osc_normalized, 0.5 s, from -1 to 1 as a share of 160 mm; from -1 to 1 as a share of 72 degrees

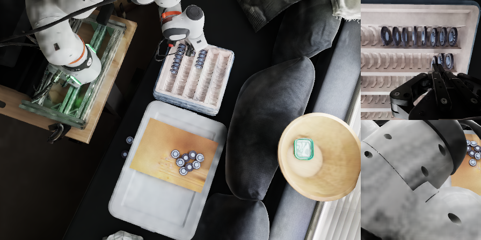R 375 321 -180, 0 1 -100, -5 100 1, 6. Camera 553 -318 1200, -7 20 -98, 94 34 0

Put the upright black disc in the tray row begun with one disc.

[-0.004, 0.004, 0.004, 0.000, 0.000, 0.000, 1.00]
